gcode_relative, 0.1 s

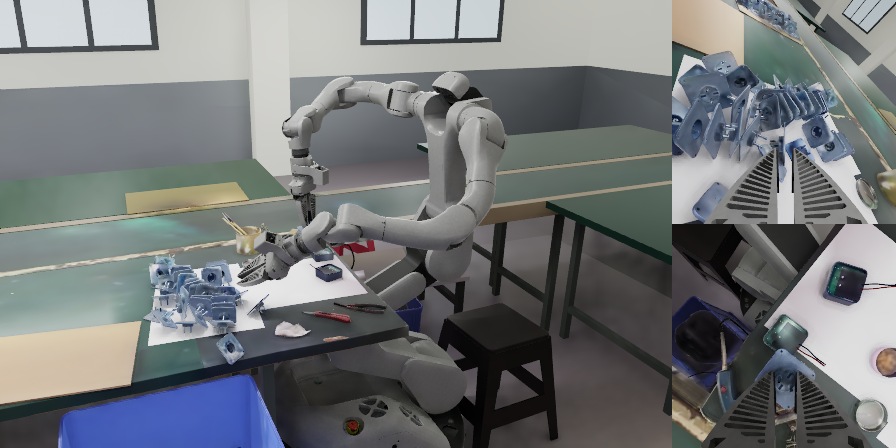R 381 -244 114, -6 7 -100, 80 61 -1, 26. L 676 60 87, 59 -56 -58, -27 -82 51, 18. Camera 965 1620 827, -32 -88 -34, -94 35 0

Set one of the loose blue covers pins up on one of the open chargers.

T1 G91 G1 X0.0 Y0.0 Z0.0 A0.0 B0.0 C0.0 S19.9
T2 G91 G1 X0.0 Y0.0 Z0.0 A0.0 B0.0 C0.0 S17.6
